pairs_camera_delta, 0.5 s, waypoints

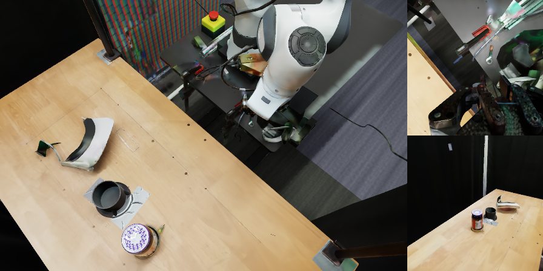R 163 -69 786, -6 27 96, 99 -9 9, 30. Camera 785, 1 -45 -89

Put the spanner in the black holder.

position x=+8 y=+7 z=-1 rotation rx=+0.1 ry=+1.3 rz=-1.4 grip=-1
